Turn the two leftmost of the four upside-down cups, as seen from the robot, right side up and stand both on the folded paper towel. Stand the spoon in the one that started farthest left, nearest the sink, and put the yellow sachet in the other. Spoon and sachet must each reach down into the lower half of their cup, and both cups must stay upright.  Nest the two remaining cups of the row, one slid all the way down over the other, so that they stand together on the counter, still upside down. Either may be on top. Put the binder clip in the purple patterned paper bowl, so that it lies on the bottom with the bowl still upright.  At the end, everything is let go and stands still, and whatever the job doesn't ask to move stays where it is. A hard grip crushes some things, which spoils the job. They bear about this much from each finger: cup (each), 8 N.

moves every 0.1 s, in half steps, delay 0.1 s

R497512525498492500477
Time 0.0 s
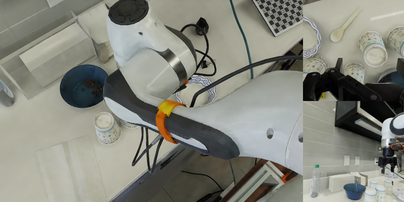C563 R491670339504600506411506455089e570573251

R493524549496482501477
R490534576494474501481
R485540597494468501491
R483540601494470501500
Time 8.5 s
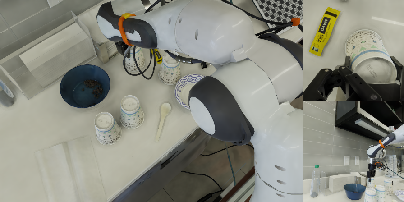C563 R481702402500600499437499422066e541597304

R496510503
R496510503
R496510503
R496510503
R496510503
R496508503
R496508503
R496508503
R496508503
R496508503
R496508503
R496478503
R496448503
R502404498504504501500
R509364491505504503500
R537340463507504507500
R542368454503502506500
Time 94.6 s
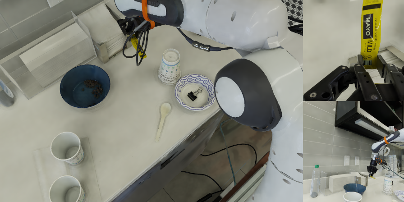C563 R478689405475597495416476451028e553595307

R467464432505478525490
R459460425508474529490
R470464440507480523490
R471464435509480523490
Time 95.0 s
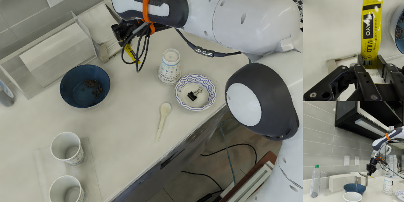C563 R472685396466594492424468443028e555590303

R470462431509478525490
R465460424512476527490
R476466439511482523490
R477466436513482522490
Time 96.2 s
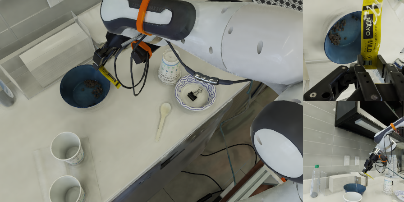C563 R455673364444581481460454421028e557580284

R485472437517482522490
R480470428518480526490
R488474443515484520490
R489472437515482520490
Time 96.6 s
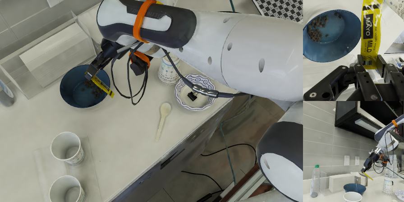C563 R450671354438576479473454416028e557578278

R489470431515480522490
R483468420516478526490
R489472437513484520490
R489472433513482520490
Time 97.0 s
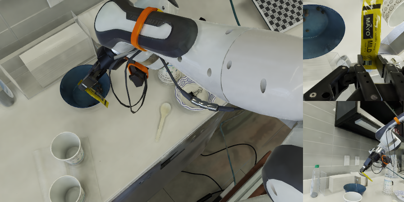C563 R447668342434570475487456411028e557576270

R486470427515480522490
R481468418516476526490
R487474437513484522490
R489474435513484522490
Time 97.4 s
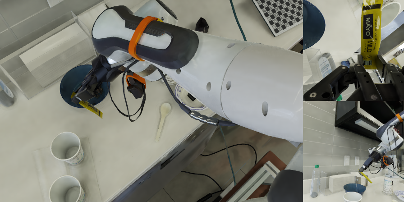C563 R444666332431566470500458409028e557575265

R488472429515482524490
R483470420516478528490
R490474439513484522490
R489474437513484524490
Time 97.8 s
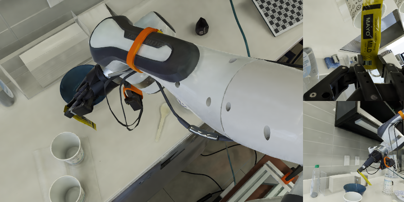C563 R441664320429561465513462408028e557575260

R489472433514482526490
R485470421516478530490
R486472415516476532490
R486472411516476532490
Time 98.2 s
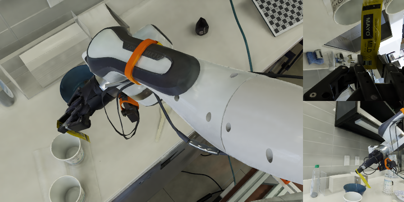C563 R438663308428555458528468410028e557574255

R488472413517478534490
R488474413515478534490
R490474413515478534490
R491476416515478534490
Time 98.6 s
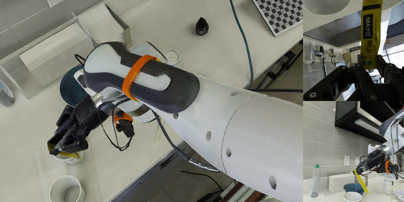C563 R436661291428547449546478414028e558574251

R491476416515478536490
R489478417513478537490
R490480427513482535490
R491486433511484533490
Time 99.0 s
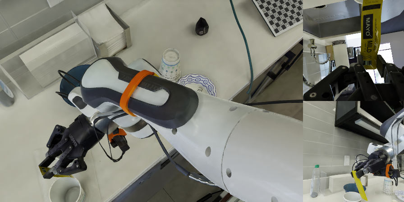C563 R434660277429540441559488421028e559574249

R491490437511484533490
R494512456510490527490
R495532476507496521490
R495558497504500516490
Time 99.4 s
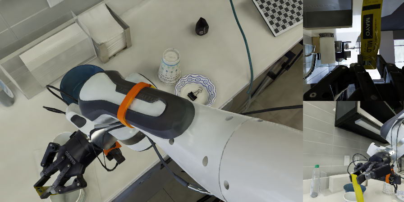C563 R435663269431536437566495425028e558574251

R493576511502504514490
R488562518502506512490
R487564522503506510490
R487560522503508508490
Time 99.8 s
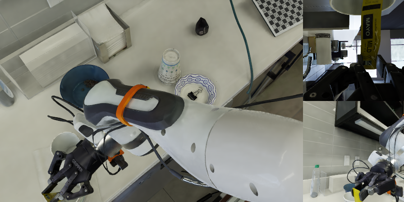C563 R436672268431533435567496426028e556575257

R487558524505508507490
R485540522505508507490
R487536520505508507490
R487530522507508507490
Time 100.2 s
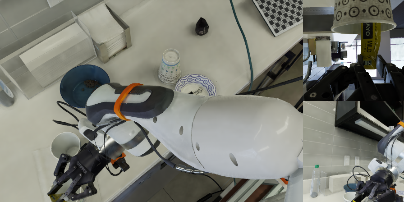C563 R437680269431533435567495426028e553576264

R487528524507508507490
R487526524507508507490
R485524524507508507490
R485522524507508507490
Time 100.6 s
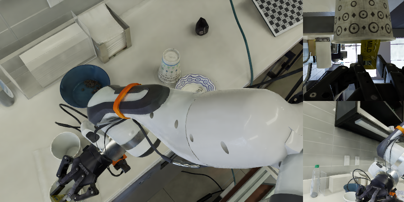C563 R437684269431533435568496426028e552576267

R485520524507508505490
R485520526507508505490
R485516526507508505490
R485512526507508507490
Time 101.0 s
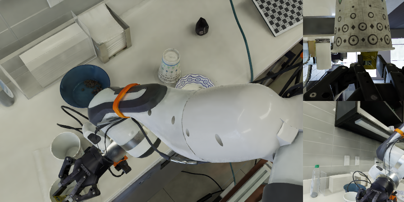C563 R437687269431533435568495426028e551577270

R483506526507508507490
R483504526507508507490
R483502526507508505490
R483500526507508505490
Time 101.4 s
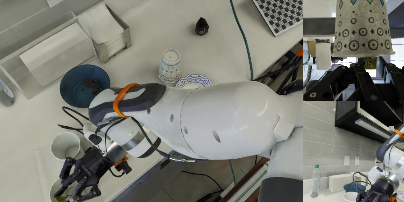C563 R437687269431533436567496426028e550577271

R485500520505506505490
R487500512505504503490
R492502503
R496502499
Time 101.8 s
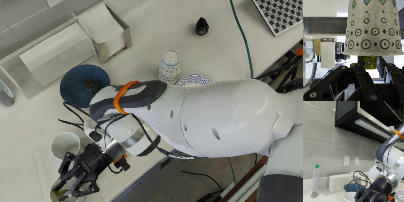C563 R435687272428533438565500424028e550577271

hold
hold
hold
hold
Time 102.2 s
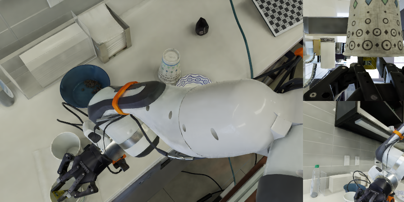C563 R435688272428533438565500424028e550577271

hold
R502500500500500500514
R502500500500500500514
R502500500500500500514
R502498500500500500506
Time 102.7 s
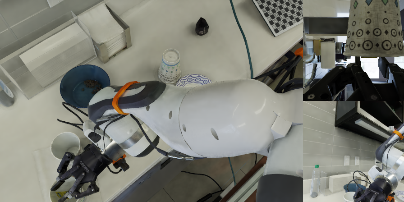C563 R435688272428533438565500424042e550577271

R509472505
R515444510
R532420524509496493500
R547402532518492485500
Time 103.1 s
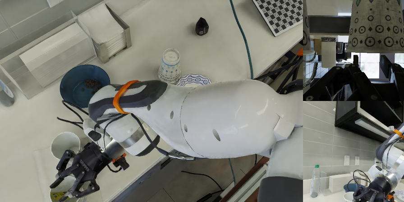C563 R436683275428534439565502424042e553576266

R570420541527486478500
R585442549533484475500
R584468541529486476500
R589492544527486476500
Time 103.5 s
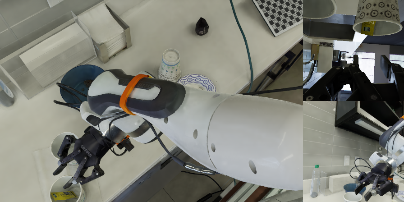C563 R443674283435550442570509429042e558574255

R591508546527486474500
R587516543523488475500
R587520547523488475500
R589524548525486474500
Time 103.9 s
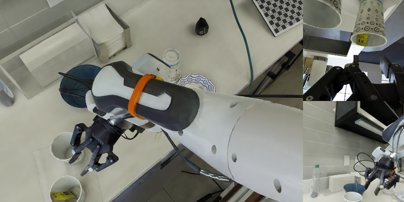C563 R453677290444564447575513436042e561574250

R585522545523488475500
R585526549525488474500
R586528551527488474500
R582530551527488474500
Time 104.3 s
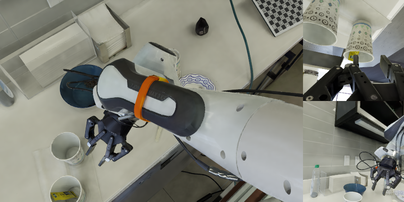C563 R464680297454575452581513443042e562574249

R582534555529488476500
R584540557529488476500
R582540555529488476500
R586544557529488476500
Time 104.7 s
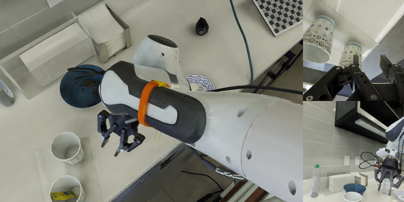C563 R471684304463584460585513449042e562574248

R590550556531486476500
R590550554529486476500
R592554554529486476500
R594556554529486476500
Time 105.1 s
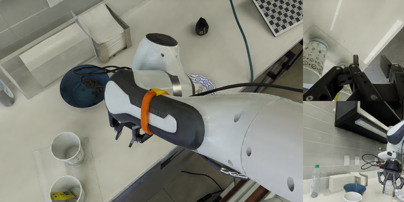C563 R482691314476593472590510457042e562574248

R592556552529486478500
R592560552529484476500
R588560551529486476500
R583558545527486476500
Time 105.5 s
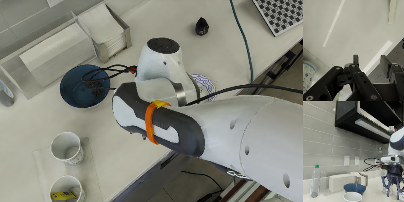C563 R492699321486598484593508465042e562574248

R567550535522490481500
R558546528516492484500
R550542524514492484500
R545540522512494486500
